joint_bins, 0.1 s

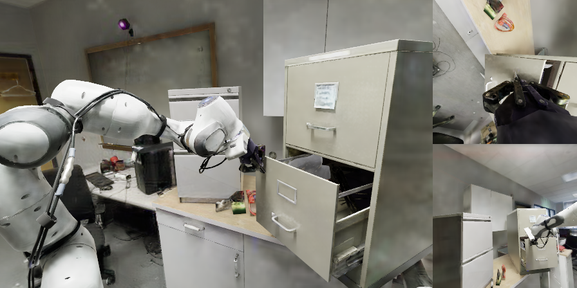R joints -24 -16 -1 -130 0 152 91, 554 -264 377, 57 -26 -78, 70 -35 63, 0. Camera -175 -548 681, 81 53 -25, 54 -84 -5

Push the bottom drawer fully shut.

127 137 128 137 128 128 129 0
